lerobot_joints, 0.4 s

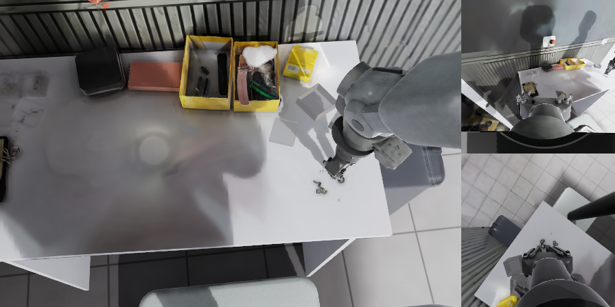R joints 73 73 -144 109 -50 29 6, 403 -233 11, 0 -1 -100, -63 78 -1, 15. L joints 133 -48 -112 -122 -52 35 49, 297 449 200, 75 -32 -58, -38 -93 2, 89. Camera 112 4 915, 36 -3 -93, -9 -100 0
{"right_j1.pos": 72.5, "right_j2.pos": 73.1, "right_j3.pos": -144.4, "right_j4.pos": 108.7, "right_j5.pos": -50.5, "right_j6.pos": 29.5, "right_j7.pos": 6.4, "right_grip.pos": 17, "left_j1.pos": 133.5, "left_j2.pos": -48.0, "left_j3.pos": -112.0, "left_j4.pos": -122.5, "left_j5.pos": -52.2, "left_j6.pos": 35.4, "left_j7.pos": 49.0, "left_grip.pos": 100}

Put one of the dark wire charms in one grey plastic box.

{"right_j1.pos": 75.3, "right_j2.pos": 73.2, "right_j3.pos": -144.5, "right_j4.pos": 109.5, "right_j5.pos": -50.6, "right_j6.pos": 31.0, "right_j7.pos": 7.6, "right_grip.pos": 9, "left_j1.pos": 133.5, "left_j2.pos": -48.0, "left_j3.pos": -112.0, "left_j4.pos": -122.5, "left_j5.pos": -52.2, "left_j6.pos": 35.4, "left_j7.pos": 49.0, "left_grip.pos": 100}
